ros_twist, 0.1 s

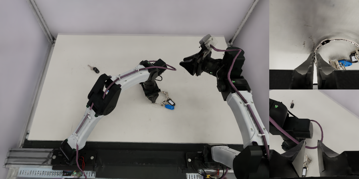R 343 -171 305, 62 76 -19, 77 -63 -1, 20. L 307 -61 17, 1 -11 -99, 33 -94 11, 4. Camera -171 21 956, 50 1 -87, 2 -100 0

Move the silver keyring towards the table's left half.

right_twist: {linear: {x: 0.000, y: 0.000, z: 0.000}, angular: {x: 0.00, y: 0.00, z: 0.00}}
right_gripper: {position: 0.019}
left_twist: {linear: {x: -0.012, y: 0.008, z: 0.111}, angular: {x: -0.03, y: -0.03, z: 0.00}}
left_gripper: {position: 0.000}
